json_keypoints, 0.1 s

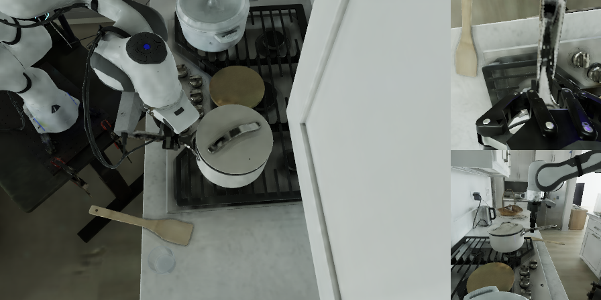R 558 125 164, 0 1 -100, -62 79 1, 26. Camera 961 -126 983, -31 34 -89, 75 66 -1
{"arm": {"points": [557.8, 123.3, 284.0, 572.3, 106.5, 163.8, 543.7, 142.9, 164.2]}}

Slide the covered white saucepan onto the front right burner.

{"arm": {"points": [547.1, 111.4, 293.7, 558.3, 108.3, 173.8, 545.3, 123.4, 173.9]}}
